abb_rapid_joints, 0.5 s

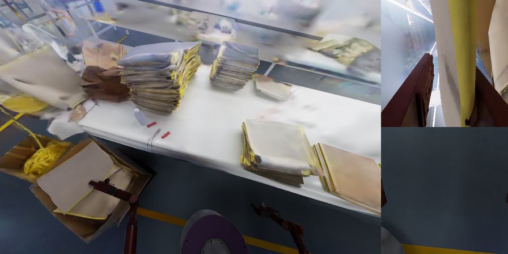R joints 117 -77 -88 -78 17 51 -7, 385 -391 -357, 25 0 -97, 2 -100 0, 92. L joints 51 78 -107 -65 90 59 -13, 416 924 -28, 19 98 -2, -20 2 -98, 18. Base. Camera 456 361 817, 50 -3 -87, 11 -99 9
T_ROB_R: MoveAbsJ [117.5,-76.7,-88.2,-77.5,16.6,51.2,-6.9], vmax, fine, tool0;
T_ROB_R: g_MoveTo 92.0;
T_ROB_L: MoveAbsJ [50.7,78.4,-107.3,-65.4,89.9,59.0,-13.2], vmax, fine, tool0;
T_ROB_L: g_MoveTo 17.5;
Set_base [0.0,0.0,0.0];

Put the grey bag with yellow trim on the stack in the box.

T_ROB_L: MoveAbsJ [34.8,72.2,-102.8,-35.1,89.9,59.0,-16.1], vmax, fine, tool0;
T_ROB_L: g_MoveTo 0.0;
Set_base [-0.1,0.1,0.0];
